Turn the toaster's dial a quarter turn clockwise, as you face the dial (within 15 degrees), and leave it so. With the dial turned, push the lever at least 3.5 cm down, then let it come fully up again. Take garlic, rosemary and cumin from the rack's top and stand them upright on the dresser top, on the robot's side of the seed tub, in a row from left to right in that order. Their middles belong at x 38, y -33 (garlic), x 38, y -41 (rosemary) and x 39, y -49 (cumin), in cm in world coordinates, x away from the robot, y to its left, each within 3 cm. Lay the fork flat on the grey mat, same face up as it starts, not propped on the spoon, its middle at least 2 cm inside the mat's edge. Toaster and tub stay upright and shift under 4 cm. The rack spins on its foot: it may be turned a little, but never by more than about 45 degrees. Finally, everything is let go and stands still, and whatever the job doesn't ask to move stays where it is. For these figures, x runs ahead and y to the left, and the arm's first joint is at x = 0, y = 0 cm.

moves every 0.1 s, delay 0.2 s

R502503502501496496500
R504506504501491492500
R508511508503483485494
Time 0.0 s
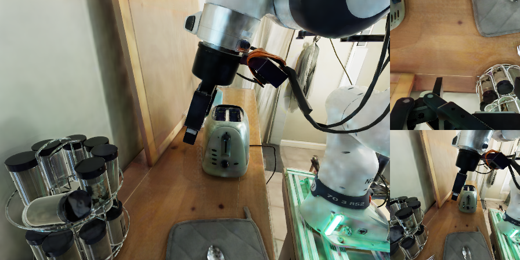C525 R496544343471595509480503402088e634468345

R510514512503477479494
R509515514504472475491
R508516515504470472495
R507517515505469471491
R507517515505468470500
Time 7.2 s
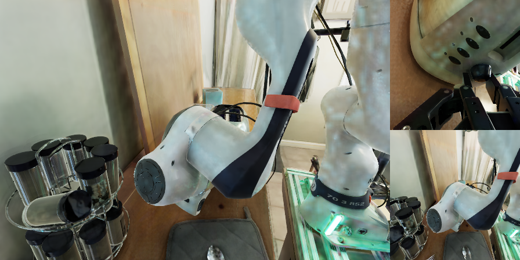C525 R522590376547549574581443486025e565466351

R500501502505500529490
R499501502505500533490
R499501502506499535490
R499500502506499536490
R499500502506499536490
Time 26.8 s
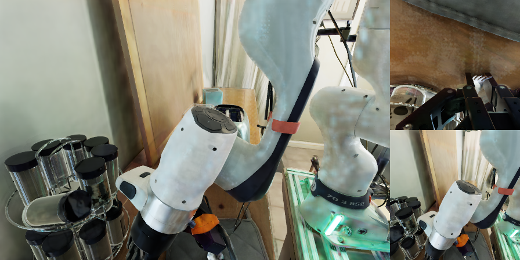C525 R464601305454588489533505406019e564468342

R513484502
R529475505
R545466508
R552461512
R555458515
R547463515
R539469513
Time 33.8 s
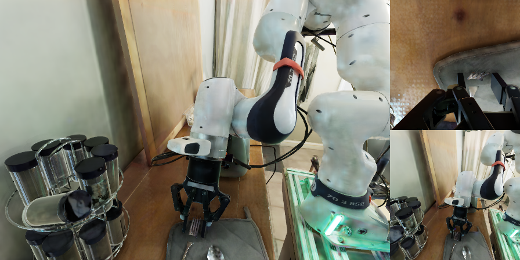C525 R496599327483589458596505473038e586474404

R494439501502520496500
R492440501503531494500
R492448501503537492500
R492457501504541490500
R492464502505543489500
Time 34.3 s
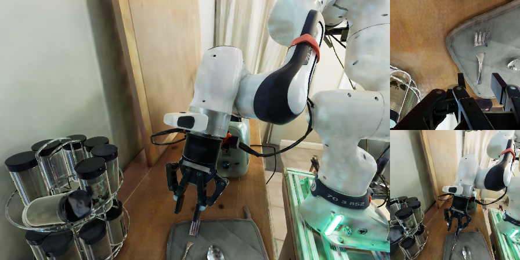C525 R492581326476590464589505454038e597471401

R490467503506544489500
R488467503506544489500
R487467503505544489500
R486467503504544489500
R486467503503545488505
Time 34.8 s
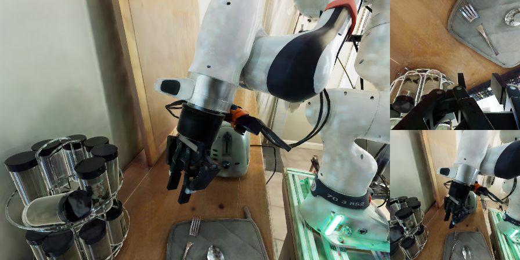C525 R488566324470594482553500415038e605465389

R486467502502545488505
R486467501501545488505
R486468500500544488500
R486469499499544488513
R486469498498544488511e476492456
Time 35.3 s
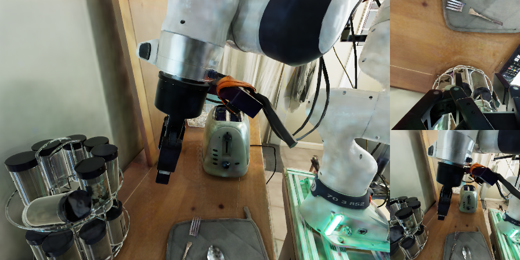C525 R483552324475597498500498400044e603461377

R485470496497544488508e474494456
R485470494496544487500
R481473492495544487500
R478474490495544488500
R469479487495540489500
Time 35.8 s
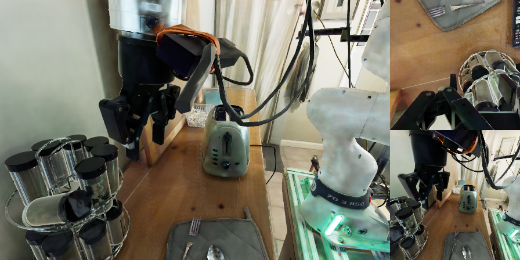C525 R476540323485599505447496415056e596459365

R461484484494537489500
R457493482495529491500
R455500483495523492500
R464503485496515493500
R474503487497510493500
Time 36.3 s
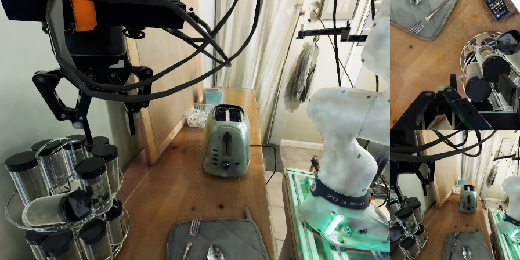C525 R464533320494600503414496449056e583460353

R487500491497506494500
R496497493497503495500
R503496495496501495500
R506496496496501495500
R508496496496501495500
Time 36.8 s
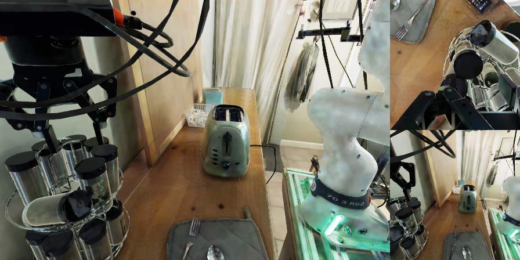C525 R454535317496600504409498459056e572464345

R508497496496500495500
R505498497497500496500
R503500498498499498500
hold
hold
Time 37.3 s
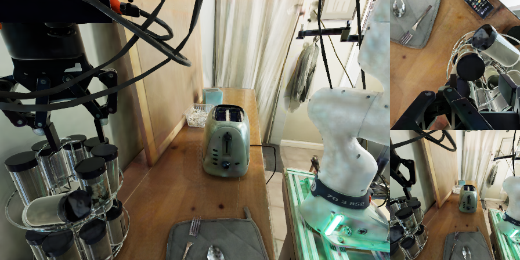C525 R455534316500600501408500461056e572464344

hold
hold
hold
hold
hold
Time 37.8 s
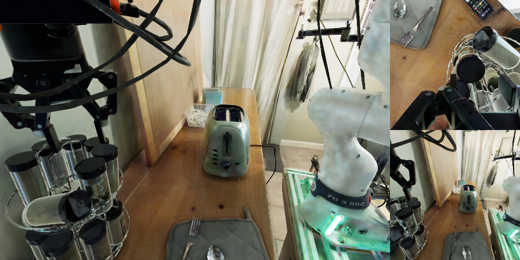C525 R455534316500600500408500460056e571464344

Re500500501
R501502501e499500502
R501505501500500499500e498500504
R501508502e498500507
R501510503e498500509
R501511504e499499510
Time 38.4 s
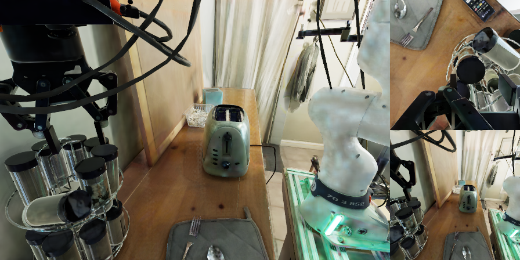C525 R455535315501600500409501459056e571464345

R502511505e500498511
R502510505503502502500e502498511
R502508504503502502500e504497510
R501506504503503503500e506497509
R500505504503503504500e507497507
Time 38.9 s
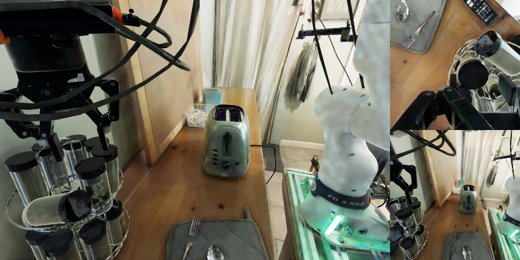C525 R456538315504600498409502458056e569464348

R500504504503503504500e507497505
R500504504504502504500e507497502
R500504503504502504500
R501503502503502503500
R503501502502502502500
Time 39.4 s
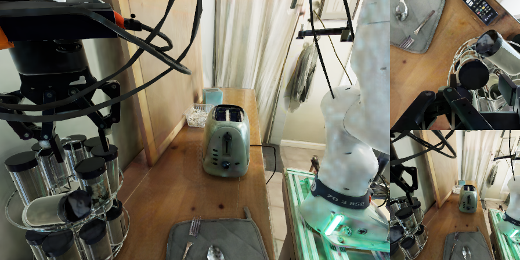C525 R456539316502600498409501459056e569464351

R503499502
R501498502
R500499502
hold
hold
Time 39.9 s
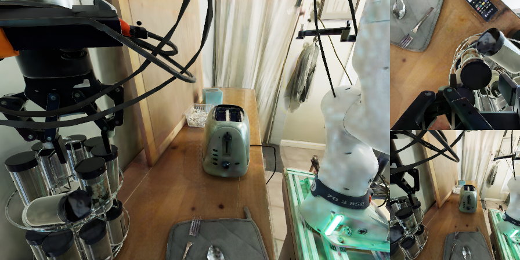C525 R457539316500600500408500460056e571463351

hold
R499501498
R499500498
R499500498
hold
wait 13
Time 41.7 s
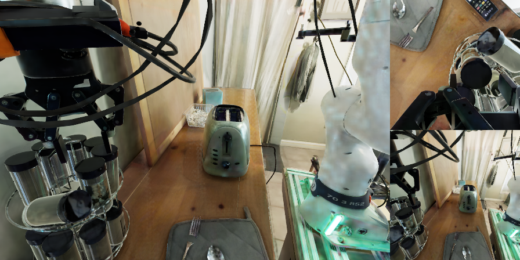C525 R456539316500600500408500461056e571463351

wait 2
R500508500
R500516500
R500523500
R500527500
R502523500
R503517501
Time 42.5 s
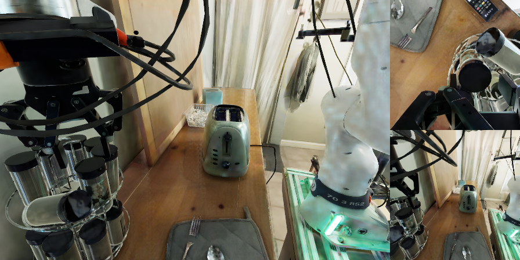C525 R456542316501600500408501460056e570464351

R503510501
R503505501
R503503501
R503503502
R503503502501500501460
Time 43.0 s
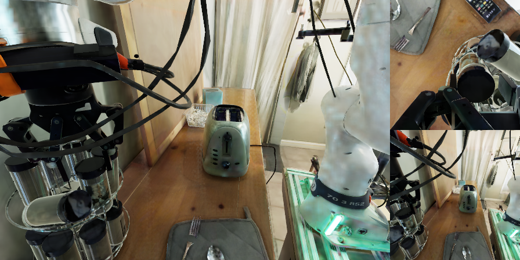C525 R455547316502600500408501460056e568464351

R504503502501500501460
R503501502501500501460
R503500502501500501460
R503500503501500501460
R502500503501500500460
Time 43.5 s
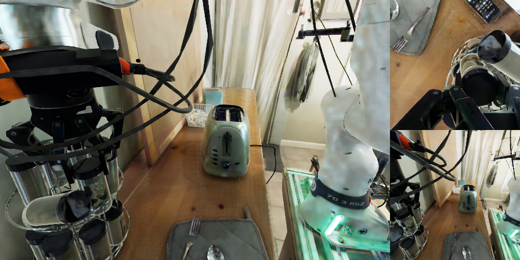C525 R456548315501600499408500460044e569464351

R502499502
hold
hold
hold
hold
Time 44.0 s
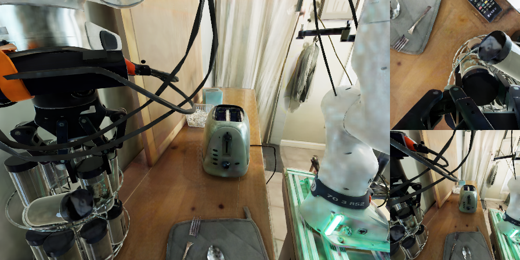C525 R456548316500600500408500460044e570464351

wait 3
R500486500
R500472500
R499453500
R499438499
R502430498
R505428496
R528440496
R549453495
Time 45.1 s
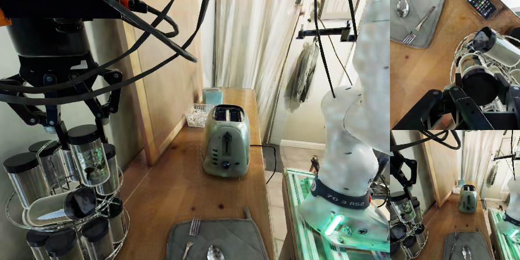C525 R457531317500600501408500460044e573463351

R558474520498501499490
R561489544497502499490
R556501569497502499490
R551509583497502499490
R547512586496502500490
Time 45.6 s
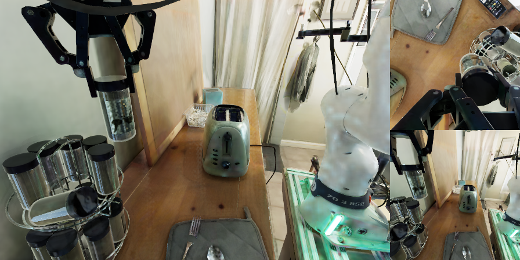C525 R472515324500600503407501462044e586460351

R544513583496501500490
R541513579496501501490
R538512577496501502490
R536512578497501503490
R534511580498500503490
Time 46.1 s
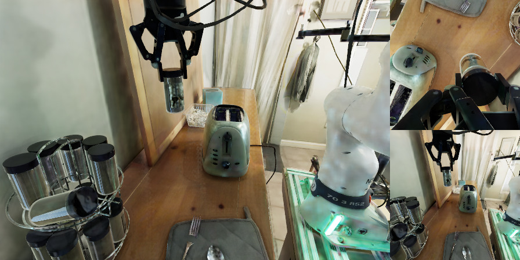C525 R488518359503600502406504467044e605459354

R534510582499500503490
R533510583500500503490
R532509584501500503490
R531509584501500503490
R530508584501500502490
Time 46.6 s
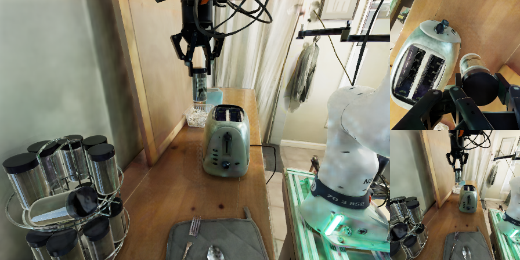C525 R504521394502600499404502471044e615460355

R530508585501500502490
R529510585501500502490
R527512587501501501490
R525521587
R522528587501501500490
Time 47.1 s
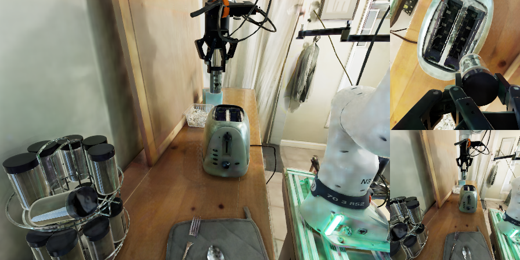C525 R517524423500600499403500475044e616460357

R518542582
R515553577502500499490
R511566567
R509576558502500499490
R505584544
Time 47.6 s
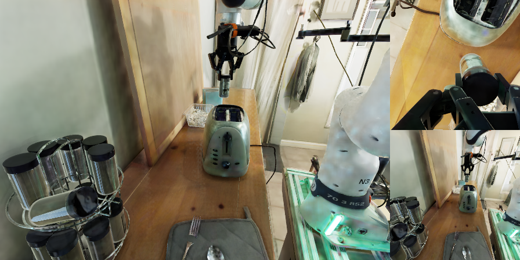C525 R529538451499600499402499478044e609459363

R501586533
R497579520
R495571513
R494556508
R494544507
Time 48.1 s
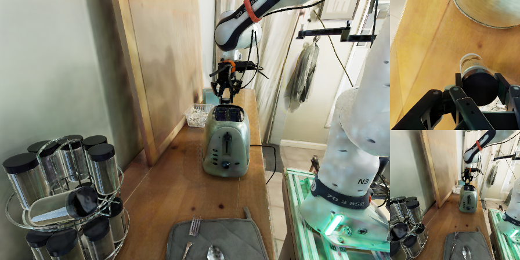C525 R533568464502600500402502479044e596459371

R494531507
R495523507
R495515507
R495510506
R496506506500500502522
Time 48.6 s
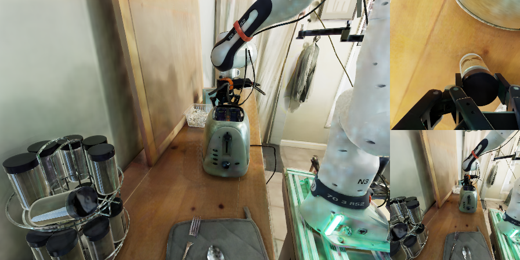C525 R532583464502600500402502479044e587461375

R496504506500500502522
R495503506500500503522
R495502506500500503515
R495502506500499503506
R497502505
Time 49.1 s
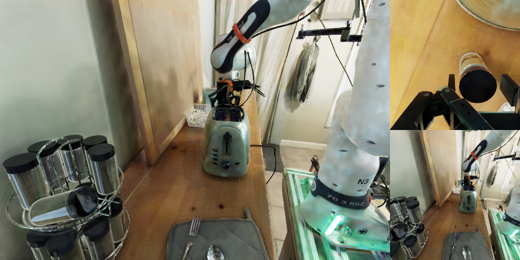C525 R532584465502600500402502479063e586461375

R497502504
R497501502
R497500502
R498499501
hold
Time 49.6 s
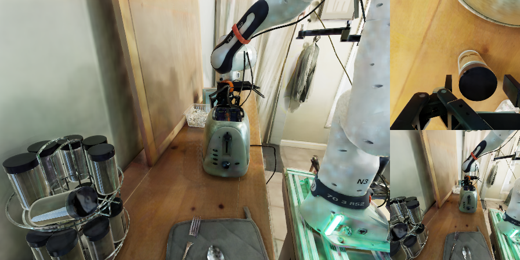C525 R532585466500600500402500478066e586461376

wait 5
R500486499
R500472499
R499447491500497499500
R499426483500494499500
R497413468500488499500
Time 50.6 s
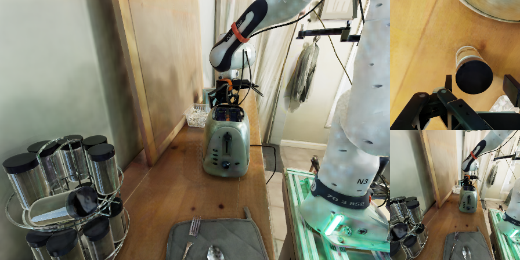C525 R530580467499600500403499477066e588461374

R495408456501484499500
R490417441501481499500
R485428432501479499500
R478448424501479499500
R474462420501480498500
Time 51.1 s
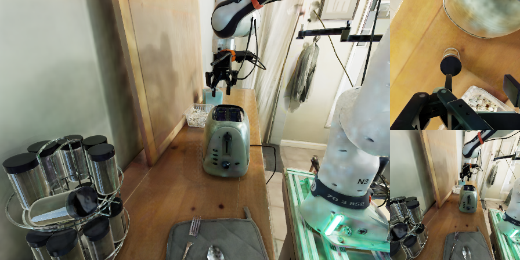C525 R525553455499600499408498461066e601459367

R471478418502482497490
R469489416502484497490
R468495416502486498493
R468497415501488498500
R467496415500489499500
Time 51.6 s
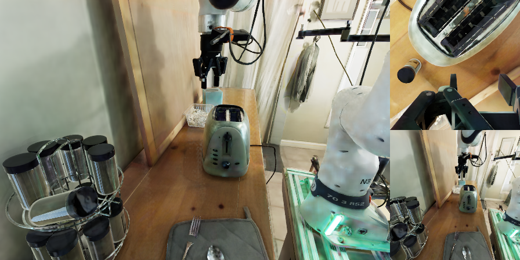C525 R510539425499600499422499438056e610459360

R467495415500489499500
R466495416500489499500
R465494417500489499500
R463492418500490499500
R460492420500490498500
